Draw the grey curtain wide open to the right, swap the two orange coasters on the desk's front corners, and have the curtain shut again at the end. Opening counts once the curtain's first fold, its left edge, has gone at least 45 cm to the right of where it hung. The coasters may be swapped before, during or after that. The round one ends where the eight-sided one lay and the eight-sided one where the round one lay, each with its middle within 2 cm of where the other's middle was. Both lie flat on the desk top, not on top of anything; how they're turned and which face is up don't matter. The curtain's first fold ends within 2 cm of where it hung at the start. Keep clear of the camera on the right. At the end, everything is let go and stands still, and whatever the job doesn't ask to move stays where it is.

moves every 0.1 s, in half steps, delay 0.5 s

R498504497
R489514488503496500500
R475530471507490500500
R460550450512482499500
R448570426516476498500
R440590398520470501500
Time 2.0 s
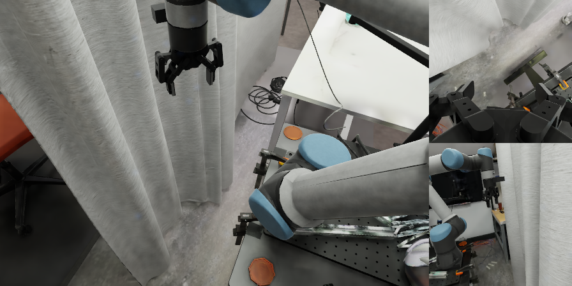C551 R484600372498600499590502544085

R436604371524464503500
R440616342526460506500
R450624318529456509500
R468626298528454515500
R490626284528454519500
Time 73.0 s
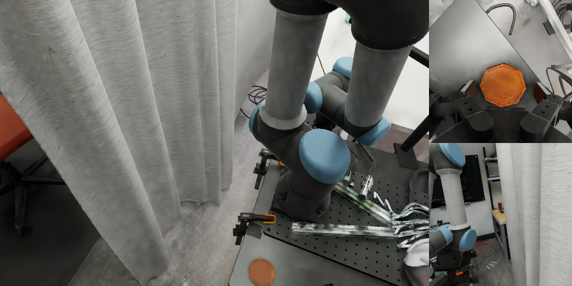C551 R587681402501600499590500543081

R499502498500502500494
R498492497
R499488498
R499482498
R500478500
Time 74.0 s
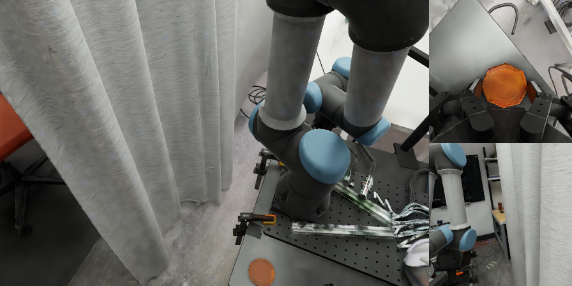C551 R586680402500600499591501542064

R403426546
R425442536
R450458526
R472474515
R487484509
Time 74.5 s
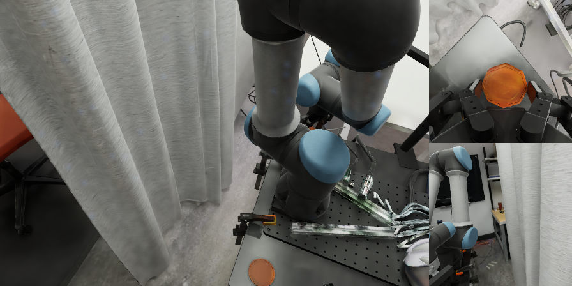C551 R579674405500600499591501542064

R495490506
R499492506
R501494504
R501496504
R501498502
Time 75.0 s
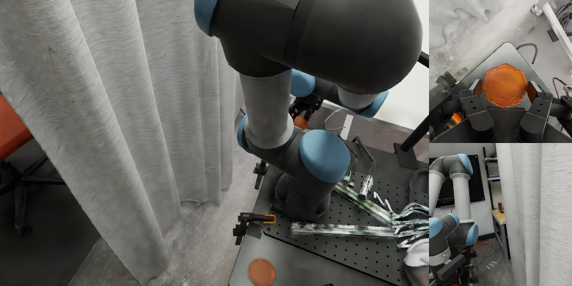C551 R569667409500600499590501543064

hold
hold
hold
hold
R502514499
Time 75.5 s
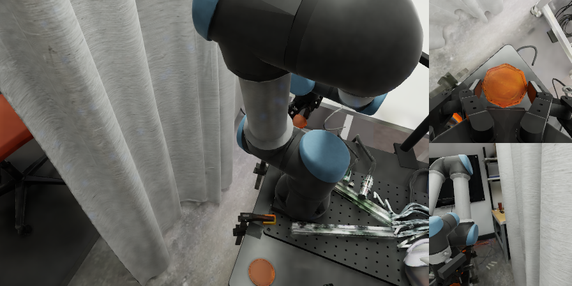C551 R568665410500600500590501543064

R502526499
R500538497
R500546497
R499544498
R499544498
R498546497
R499548496497500500490
R499550496
R499546496
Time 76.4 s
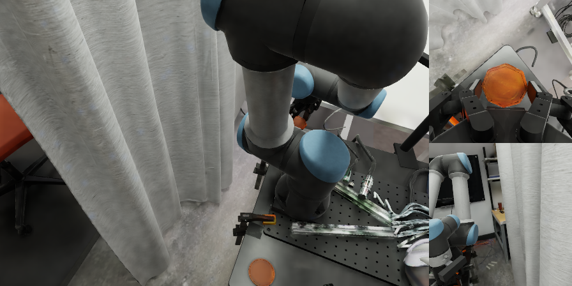C551 R568669410500600500590500543064

R498540497
R498534497
R498526497
R498522497
R498516497
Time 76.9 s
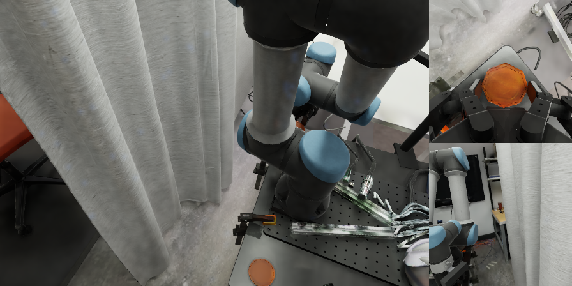C551 R569675410500600500590500543064

R497512495
R497508495499500498517
R497506495499500498517
R498504497499500498517
R498504497500500500517
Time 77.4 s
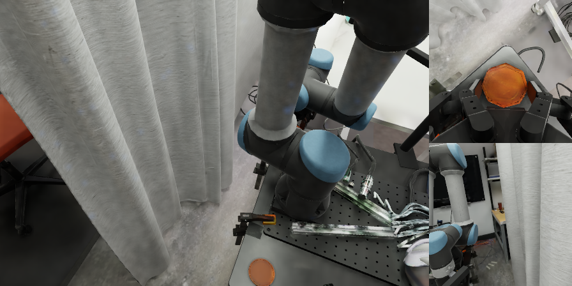C551 R569680410500600499590500543064

R498502497498500501508
hold
hold
hold
hold
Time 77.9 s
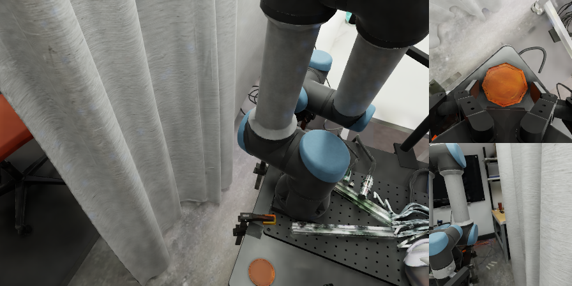C551 R569681410501600499590500543076

hold
hold
R502498503
R502472503
R502448503
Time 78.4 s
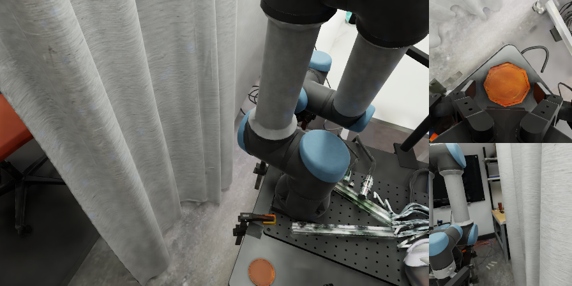C551 R568681409500600498590501543080

R501424502
R500408500
R500398500
R499394498
R499418498
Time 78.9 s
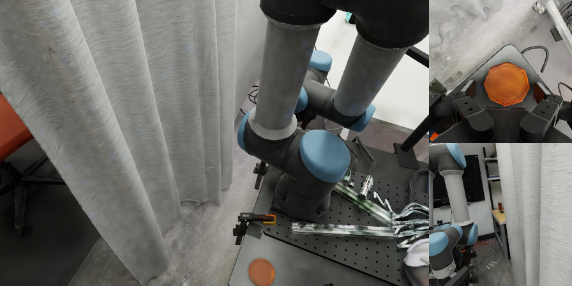C551 R568680410500600498590501543080

R499442498
R499468498
R499484498
R500492500
hold
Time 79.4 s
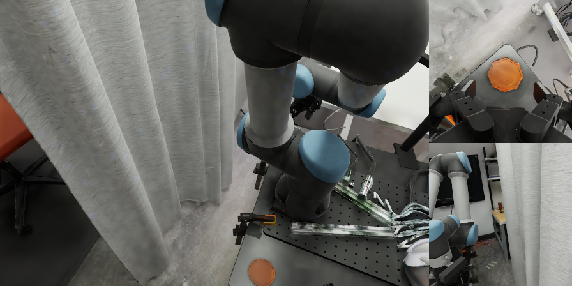C551 R569667410500600498590501543080

hold
hold
hold
hold
hold
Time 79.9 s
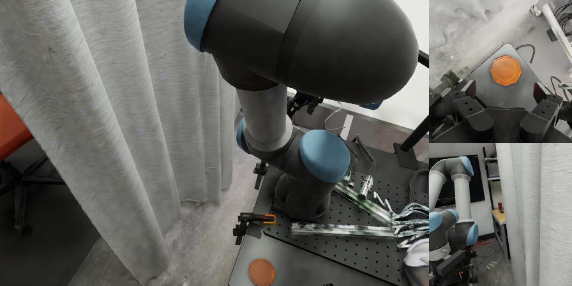C551 R568662410500600498590501543080

hold
hold
hold
hold
hold
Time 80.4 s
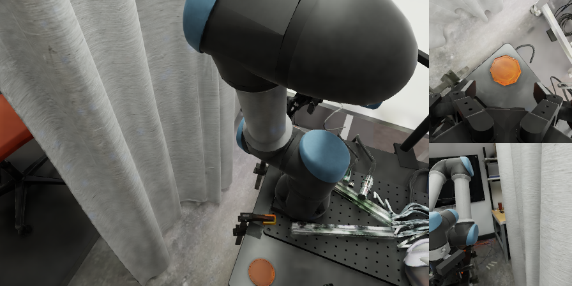C551 R568661410500600499590500543080

hold
hold
hold
hold
hold
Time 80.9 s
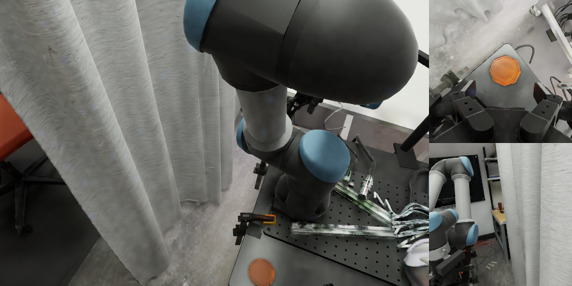C551 R569661410500600499590500543080

done
